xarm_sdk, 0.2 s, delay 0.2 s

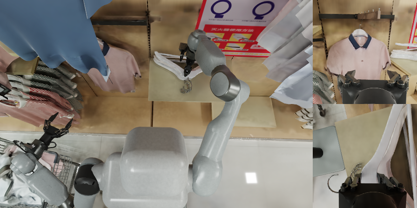R 611 -205 165, -5 7 -100, 97 -23 -6, 43. L 296 450 255, 89 -36 -28, -37 -93 1, 89. Camera -9 -47 1312, 34 2 -94, 2 -100 -1
right.set_servo_cartesian([610.6, -204.7, 164.9, -176.3, -3.0, 76.8])
right.set_gripper_position(406)
left.set_servo_cartesian([296.0, 449.7, 255.1, 177.0, -73.8, -19.0])
left.set_gripper_position(850)

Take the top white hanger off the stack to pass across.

right.set_servo_cartesian([530.9, -182.4, 226.2, -168.0, -10.8, 68.8])
right.set_gripper_position(0)
